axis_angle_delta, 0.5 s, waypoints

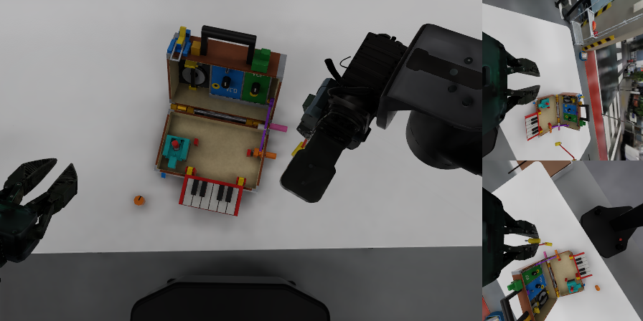R 456 -133 193, 0 0 -100, 50 87 0, 14. L 398 272 198, 69 -19 -70, -26 -97 0, 25. Camera 303 -1 843, 17 -1 -98, 2 -100 2

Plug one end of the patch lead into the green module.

right position: 7.5 -7.5 -0.5; rotation: 0.00 -0.02 -1.00 13.8; gripper: 0.0
left position: 0.0 0.0 0.0; gripper: 2.6
